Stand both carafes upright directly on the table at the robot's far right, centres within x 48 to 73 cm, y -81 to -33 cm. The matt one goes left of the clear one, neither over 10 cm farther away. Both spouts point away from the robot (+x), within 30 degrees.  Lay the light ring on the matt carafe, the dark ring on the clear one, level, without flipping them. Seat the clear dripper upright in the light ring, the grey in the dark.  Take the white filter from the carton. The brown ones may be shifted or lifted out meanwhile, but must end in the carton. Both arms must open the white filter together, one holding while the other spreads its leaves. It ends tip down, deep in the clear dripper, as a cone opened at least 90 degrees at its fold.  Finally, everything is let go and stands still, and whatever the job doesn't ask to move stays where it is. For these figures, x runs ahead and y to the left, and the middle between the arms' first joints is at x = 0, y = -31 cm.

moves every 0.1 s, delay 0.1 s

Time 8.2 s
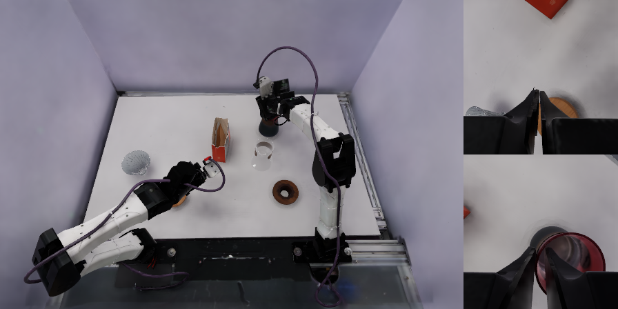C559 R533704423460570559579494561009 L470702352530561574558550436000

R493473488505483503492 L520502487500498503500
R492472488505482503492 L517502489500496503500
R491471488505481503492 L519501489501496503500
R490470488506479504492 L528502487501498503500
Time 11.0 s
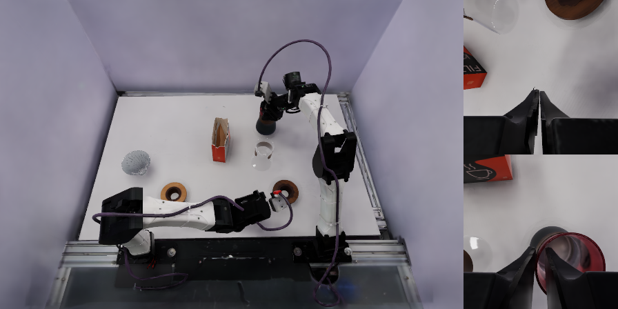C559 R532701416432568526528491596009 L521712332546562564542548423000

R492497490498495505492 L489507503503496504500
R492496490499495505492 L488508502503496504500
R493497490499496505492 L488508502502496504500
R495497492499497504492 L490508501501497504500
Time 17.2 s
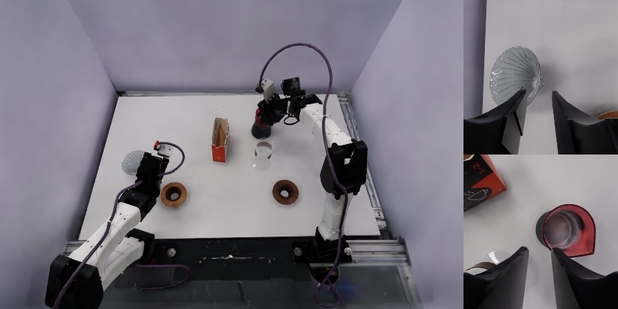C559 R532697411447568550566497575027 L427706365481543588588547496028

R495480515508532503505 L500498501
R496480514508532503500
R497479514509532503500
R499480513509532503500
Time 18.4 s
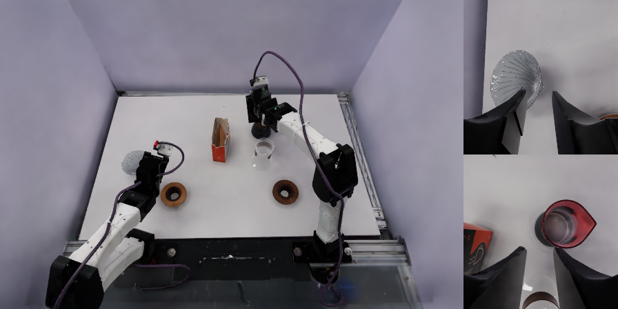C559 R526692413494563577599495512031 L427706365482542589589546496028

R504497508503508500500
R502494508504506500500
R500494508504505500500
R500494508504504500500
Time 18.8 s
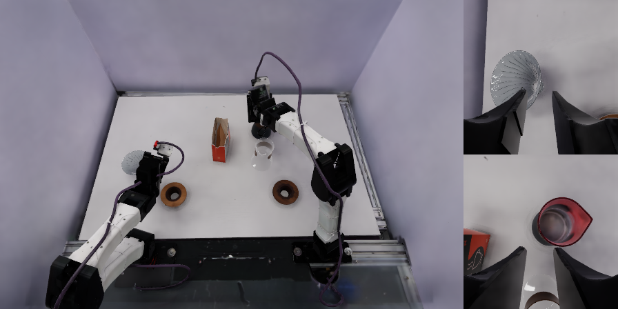C559 R527693413498563577600495507031 L427706365482542589589546496028

R499494508503503500500
R498495506503502501500
R498496504
R499498501
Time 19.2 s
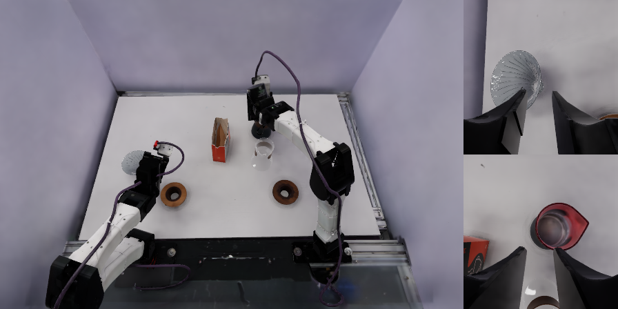C559 R527692415500562579600494504031 L427706365482542589589546496028

R498499501
hold
hold
hold
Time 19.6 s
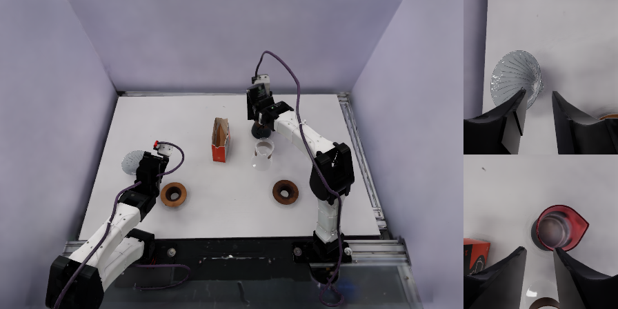C559 R527691415500561580600495504031 L427706365482542589589546496028

hold
R501502498
R501502498
R501502498
R501502498
R500501498
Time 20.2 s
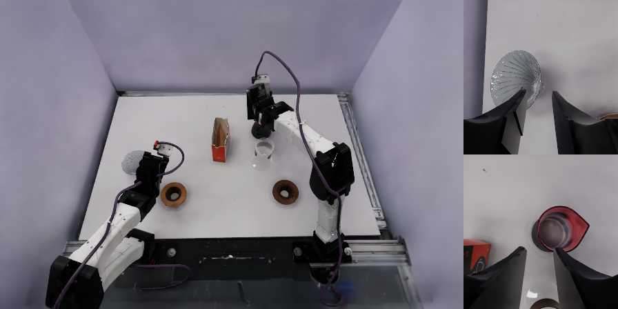C559 R527692415500561580600495504031 L427706365482542589588546496028

hold
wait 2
R498506507498500499500 L497506506496498501500
R496513514497501499500 L494512511492496503500
R496520520496501498500 L491517516489494503500
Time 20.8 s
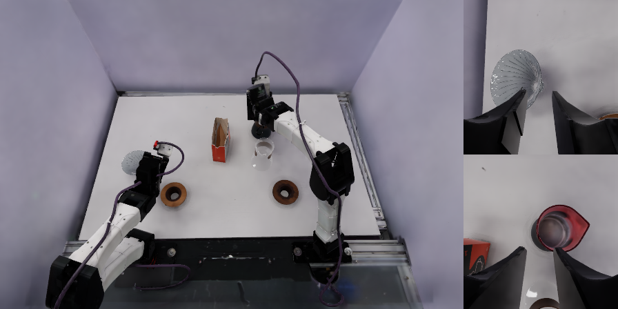C559 R526692416500561579600495504031 L426708365481545587588547496028

R498527522495502498500 L491515521488494503500
R502528519495502497500 L491506523492494502500
R504524517496502498500 L491501523495495502500
R506517516498503499500 L492504520496495501500
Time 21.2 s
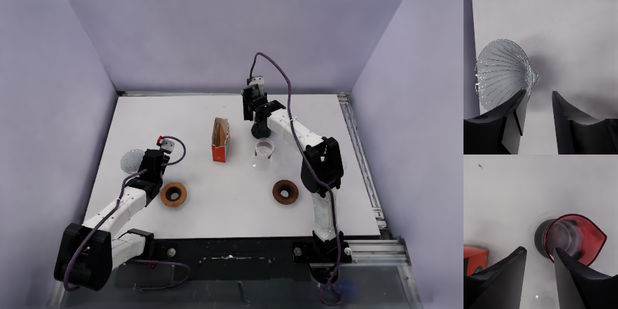C559 R524701421502564576600492504031 L423716370474557578586550493028

R507513516498503499500 L492507517495496501500
R506511515 L493506516496496501500
R505512515 L494503518498497501500
R505510511 L498497517
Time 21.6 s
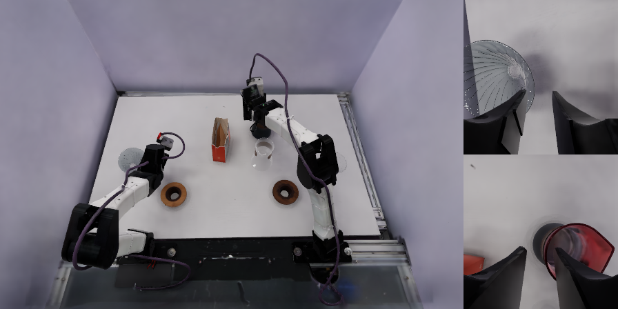C559 R525705424504565576600492502031 L420722372469564571586551492028

R505505509 L500492515
R503502508 L501488514505499499500
R503501507 L502486514505499499500
R503501507500501500469 L502486513505500499472
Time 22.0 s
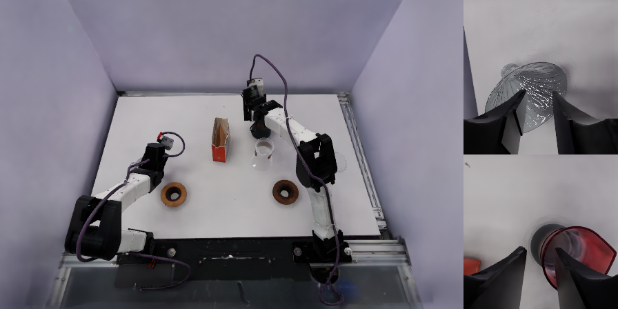C559 R525706425504566575600491502031 L419723372469565569586551491028

R503501507500501500469 L502487513505500499472
R502501506500501500481 L501490511504500500483
R503505502499500499494 L500494506
R502502500499500499494 L500498503
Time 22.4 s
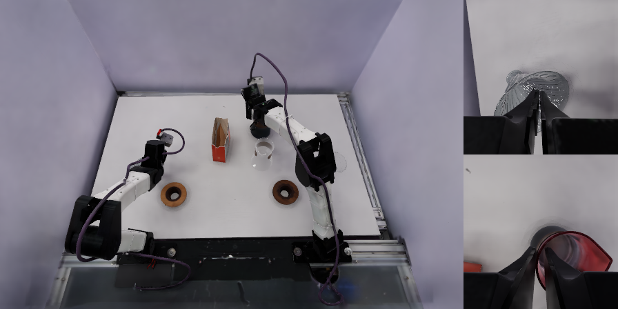C559 R525706426504565576600492501008 L420720375469562572586551493000

R502503500499500499494
R502491499 L501488501
R501480499499499500494 L502478500
R500476496499494500494 L514472494500503500500
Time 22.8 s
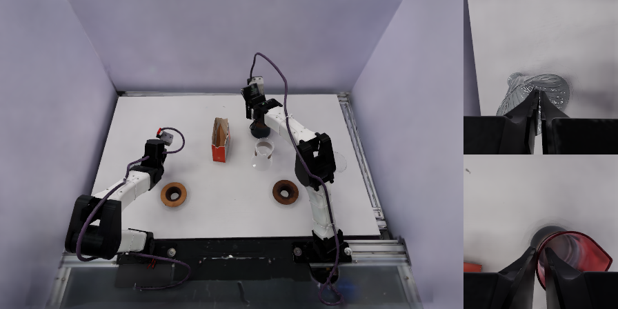C559 R526706426505566575600491501008 L420718377469562572586551494000

R497474494501488500494 L525472485499506500500
R495476494502486500494 L526480479498507501500
R494475492503484501494 L532488475496507501500
R493471491504482502494 L531493474495507502500
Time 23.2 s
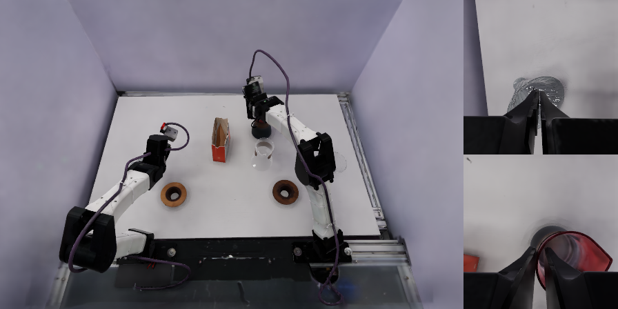C559 R525706425499569572599491510008 L428709375476559577586550488000

R492471490505481502494 L535493473496507502500
R491470490506480503494 L537493472497507501500
R489470491507479503494 L535493472498507501500
R488469492507478503494 L534494473498506501500
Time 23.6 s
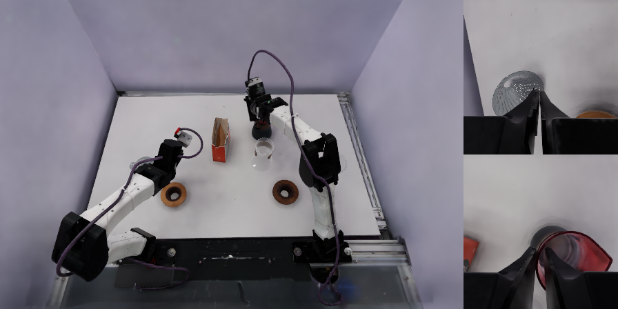C559 R525706422488571569596492526008 L443706369486561578583550476000

R488469492507478504494 L534496474498506502500
R487469493508478504494 L534498475498506502500
R488468492508478504494 L533500475499506502500
R487468491508478504494 L532504475499505503500
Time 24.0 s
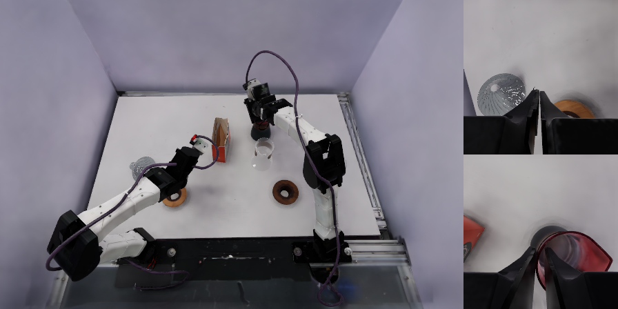C559 R524706420475572565590493542008 L457704363496561579580549467000

R487468491508478504494 L532506476498505503500
R487467491508478504494 L532506477499505503500
R487467491508478504494 L532505478499506503500
R488467490508478504494 L532506478500506503500
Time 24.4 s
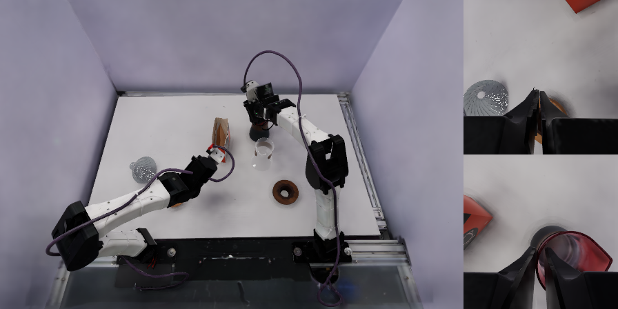C559 R522705418463572559582494557008 L471706356504562579576549457000

R488467489508478504494 L532506479500506503500
R489467487508477504494 L533506479501506503500
R489468486507477504494 L533505480501506503500
R489468486507477504494 L534503480501506502500
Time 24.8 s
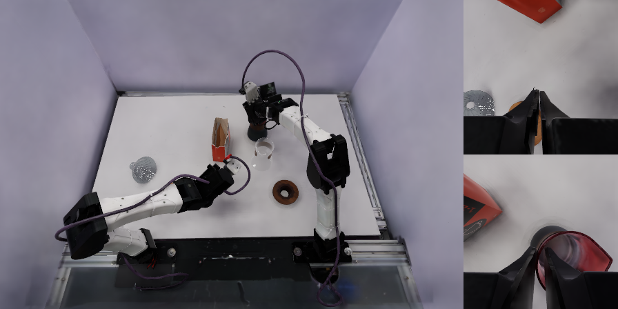C559 R520705416453571552571495571008 L484708350512562577570550449000

R488468485507477505494 L534502481501507502500
R487466486507477505494 L534501481501507502500
R487465487507477505494 L534502481502507502500
R486464488508477505494 L536501481502507502500
